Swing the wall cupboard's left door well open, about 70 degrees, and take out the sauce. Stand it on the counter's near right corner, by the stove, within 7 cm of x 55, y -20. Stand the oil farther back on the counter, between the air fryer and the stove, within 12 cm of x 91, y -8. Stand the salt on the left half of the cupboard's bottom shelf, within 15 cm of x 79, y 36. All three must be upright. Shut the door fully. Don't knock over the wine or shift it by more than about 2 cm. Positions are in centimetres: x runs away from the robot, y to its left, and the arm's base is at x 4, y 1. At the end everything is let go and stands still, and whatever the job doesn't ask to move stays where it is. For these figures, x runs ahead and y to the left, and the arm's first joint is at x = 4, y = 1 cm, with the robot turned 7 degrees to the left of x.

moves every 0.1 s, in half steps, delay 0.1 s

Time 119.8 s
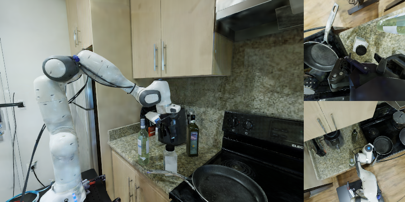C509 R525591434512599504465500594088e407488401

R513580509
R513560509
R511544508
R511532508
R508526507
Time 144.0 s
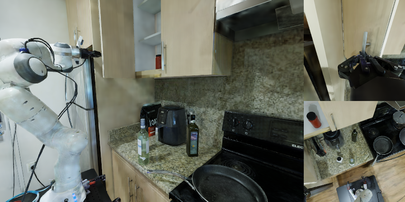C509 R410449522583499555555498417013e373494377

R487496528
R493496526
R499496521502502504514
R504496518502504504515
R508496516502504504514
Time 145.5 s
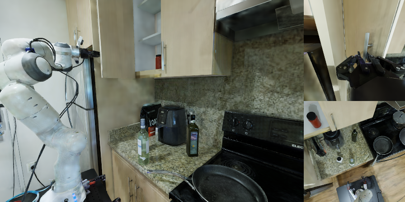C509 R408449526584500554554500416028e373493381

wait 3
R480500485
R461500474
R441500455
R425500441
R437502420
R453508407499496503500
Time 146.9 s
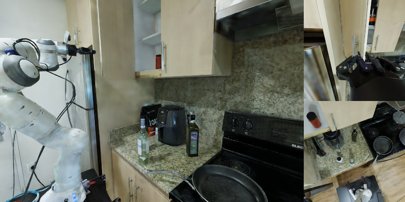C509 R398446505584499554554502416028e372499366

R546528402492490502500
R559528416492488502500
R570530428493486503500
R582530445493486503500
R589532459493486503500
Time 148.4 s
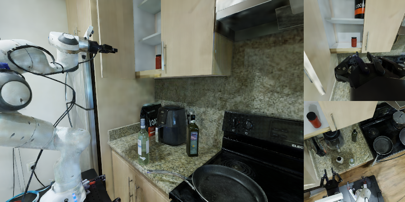C509 R445451484582505557557502418044e384509346

R583518562494494501540
R581512570494494501531
R580506577496496502522
R579502581496498502514
R577500585498500501505
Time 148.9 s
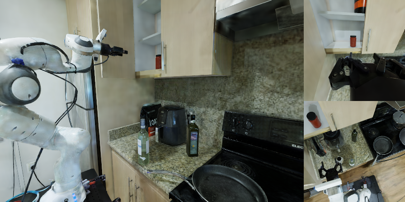C509 R460454492582508557558500418086e387504353

R577500590499502503500
R575500590
R574500593501502502500
R576500592501502502500
R575500590501502502500
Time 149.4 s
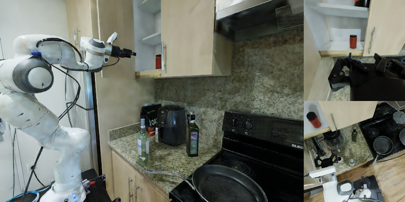C509 R473455505583511554555500416088e390495366

R575498590501502502500
R575498590501502502500
R573496591
R574496593501500502500
R574498593501500502500
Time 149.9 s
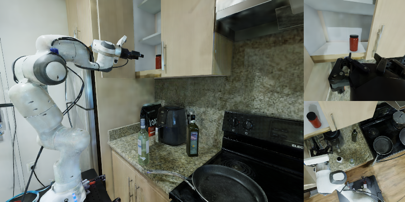C509 R487456519585513550551499414088e395489383

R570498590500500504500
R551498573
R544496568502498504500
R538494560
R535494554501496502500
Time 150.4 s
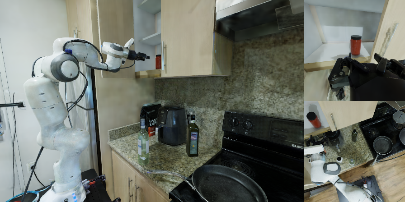C509 R496457529587515547548500412088e399488396

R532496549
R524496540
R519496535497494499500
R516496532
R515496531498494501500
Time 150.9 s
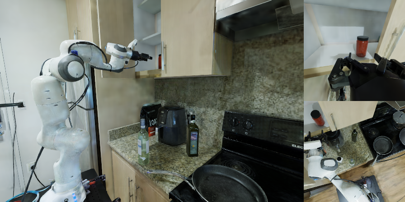C509 R501457534587515546547500411088e401488404

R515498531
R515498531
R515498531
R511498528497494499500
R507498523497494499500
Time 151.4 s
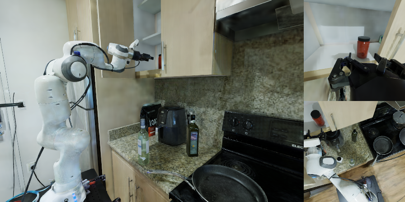C509 R504457537588516545546501411088e402488407

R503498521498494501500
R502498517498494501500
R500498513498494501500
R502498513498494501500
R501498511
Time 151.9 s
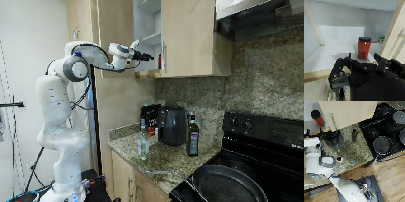C509 R504457538587516546546500411088e403488409

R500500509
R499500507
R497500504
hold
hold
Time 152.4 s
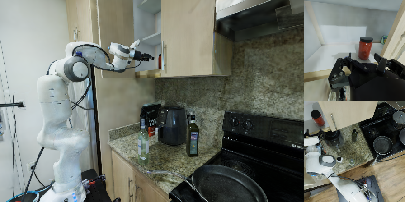C509 R505457540587516547548500412088e403488410

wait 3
R510502497500506500500
R520502495502514499500
R539502494501524497500
R555500494501534497500
R565496502503536496500
R570492511503534496500
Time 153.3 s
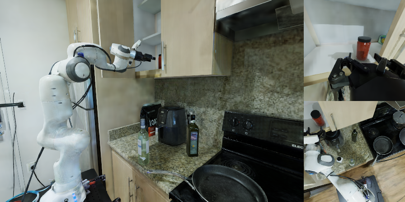C509 R509458539590517540541499409088e404489414

R572490516505532496500
R572488516505530496500
R571488514505528496500
R571488513505526497500
R565488511505524497500
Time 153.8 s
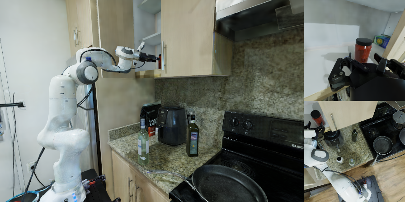C509 R520458542595516527527498404088e408493427

R562490508505524497500
R551490504504520498500
R542490500504516498500
R533490495502512499500
R529490491502510499500
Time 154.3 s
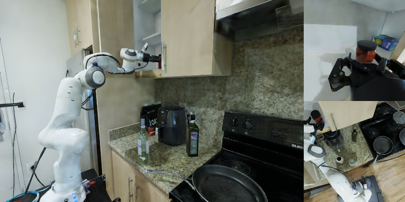C509 R528458545597515519519499402088e413499438

R523490489501508502500
R518492487501508502500
R514494487501508502460
R511496486500508500460
R511498486500506500460
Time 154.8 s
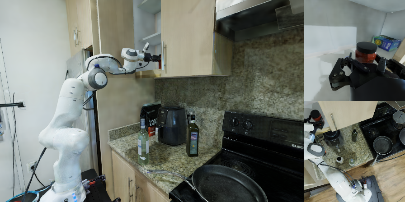C509 R529457546597515517518500402080e415501441

R511498486500506500460
R511498486500506500460
R508498489500504500460
R505498493500502500460
hold
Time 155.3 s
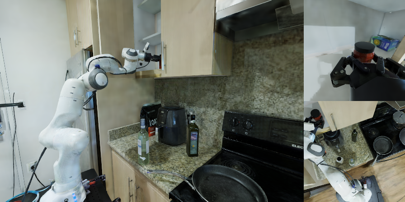C509 R531457544598515515515500401072e416501442

hold
hold
hold
R496488502
R496476502
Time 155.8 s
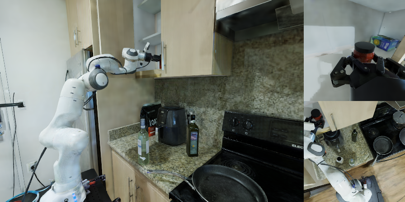C509 R531457544598515515515500401072e416502442

R496468502
R499458503
R499460503
R499464503
R499472503
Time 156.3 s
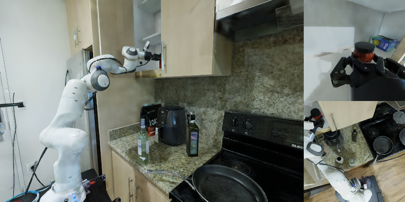C509 R531455544598517514514499401072e417503444

R497476504
R496478502
R496478500
R496480500
R498484501
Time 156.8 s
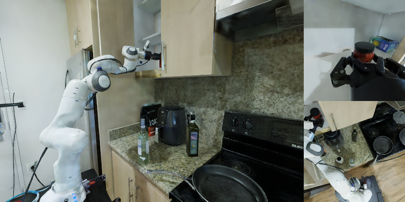C509 R531453544598516514514499401072e418504445

R501492502
hold
hold
hold
hold
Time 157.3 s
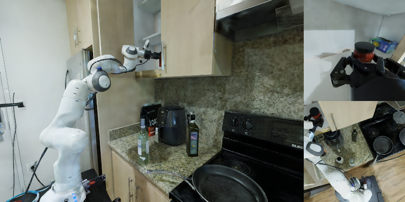C509 R531452544598515514515499401072e418504445

hold
hold
hold
hold
hold
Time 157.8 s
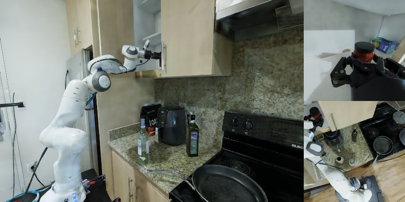C509 R531452544598515515515499401072e418504445

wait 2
R479500494500492500490
R459498489500484500490
R433498477499474503490
R410500461499468503490
R398506441498466505490
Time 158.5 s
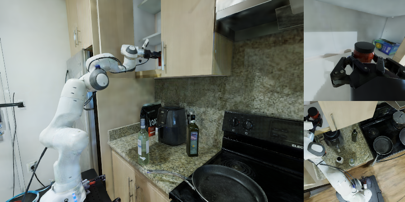C509 R528449546596513523523500403072e416501440

R391516426498466505490
R391528422496466506490
R393538416495466504490
R396544413494468505490
R399548411493470503490
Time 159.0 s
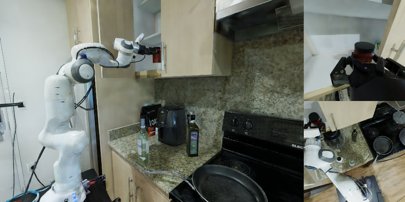C509 R515445535590512541541502409072e406490417

R406554408493474503490
R413562407493478503490
R420568408493480503490
R437580411494486501490
R453588412494492501490
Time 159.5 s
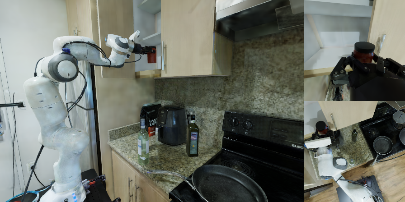C509 R505448519585513551552502414072e399488394

R465596415494496501490
R480600421496502502490
R487602426498506501490
R491602431500508500490
R492600433500510500490
